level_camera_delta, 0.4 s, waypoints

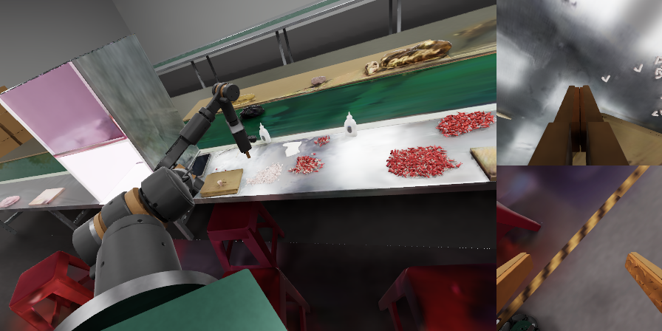R 473 870 -264, 42 88 23, 46 1 -89, 72. L -185 505 786, 0 100 0, 26 0 -97, 0. Base. Head 63 49. Camera 545, -21 56 80, 94 34 0

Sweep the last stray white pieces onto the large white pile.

R500500500500500500500 L499511497500501500500 B500500500 E499500
